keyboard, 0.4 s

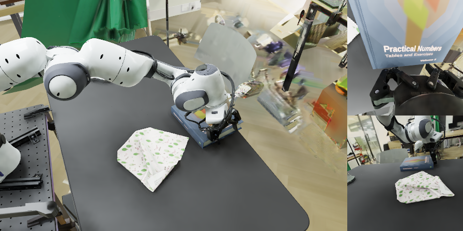R 215 884 727, 31 95 -5, 80 -23 56, 88. Camera 909, 0 72 69, 100 0 0

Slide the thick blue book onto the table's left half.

> a17 f1 w37 k1 q5 j2 x1
